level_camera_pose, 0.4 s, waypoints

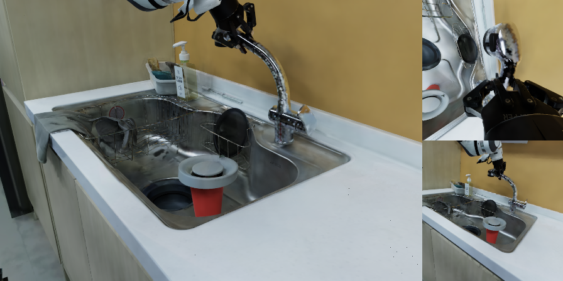R 97 158 1012, 51 79 32, 72 -61 35, 31. Camera 663, 0 40 92, 100 0 0
R524540503551579532572439535031

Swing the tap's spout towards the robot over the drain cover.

R517541497541580544559440554000
